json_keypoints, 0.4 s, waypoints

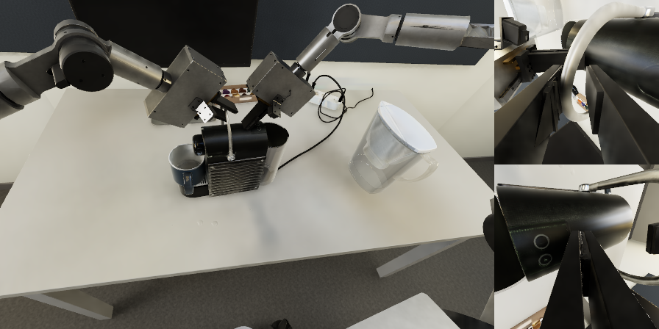R 635 -214 242, 5 57 -82, 8 81 57, 0. L 632 -155 291, 15 -77 -63, 7 64 -77, 20. Base. Head -20 52. Camera 213 -19 639, 57 -29 -77, -33 -94 11
{"right": {"points": [628.4, -282.7, 340.5, 633.8, -222.2, 236.5, 635.4, -205.9, 248.0]}, "left": {"points": [613.9, -62.7, 366.0, 632.9, -141.8, 275.7, 630.2, -167.3, 306.2]}, "base": [0.0, 0.0, 0.000], "head": [-0.349, 0.905]}

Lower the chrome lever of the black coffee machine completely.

{"right": {"points": [627.7, -282.7, 339.3, 634.3, -220.6, 236.4, 635.8, -204.5, 248.1]}, "left": {"points": [619.7, 5.7, 339.6, 637.4, -83.2, 258.7, 635.0, -104.4, 290.5]}, "base": [0.0, 0.0, -0.003], "head": [-0.346, 0.905]}
